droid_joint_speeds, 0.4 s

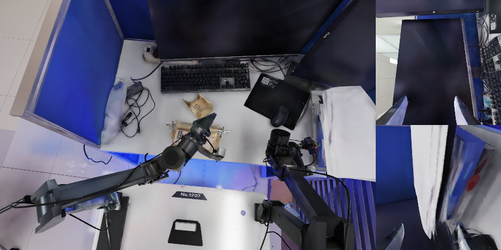R joints 4 75 28 -1 68 138, 260 -454 138, 27 -92 -28, -6 28 -96, 55. L joints -62 81 48 33 -28 93, 281 -50 304, 81 -59 -2, -1 3 -100, 55. Camera 71 13 906, 30 1 -96, 8 -100 1

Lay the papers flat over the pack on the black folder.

[0.02, -0.05, 0.07, -0.18, -0.04, 0.04, 0.36, 0.00, 0.00, 0.00, 0.00, 0.00, 0.00, 0.37]
